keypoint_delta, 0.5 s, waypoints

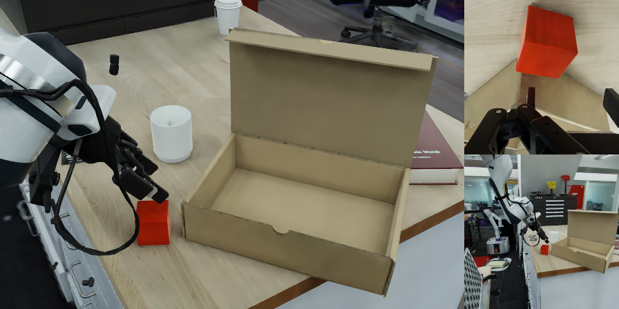R -120 507 629, 58 79 18, -33 3 94, 73. Camera 590, 0 58 81, 100 0 0

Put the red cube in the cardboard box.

R551475492372551462395547460
